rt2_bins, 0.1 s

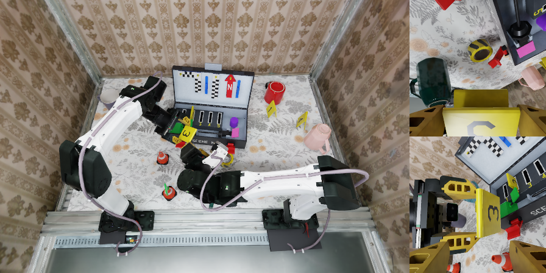R 186 43 234, 93 25 -26, -6 -62 -78, 48. L 273 88 198, -6 -62 -78, 81 -49 33, 55. Camera -159 8 901, 51 0 -86, -1 -100 -1

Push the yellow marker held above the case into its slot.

0 135 129 126 128 128 128 121 128 128 128 128 128 128 133
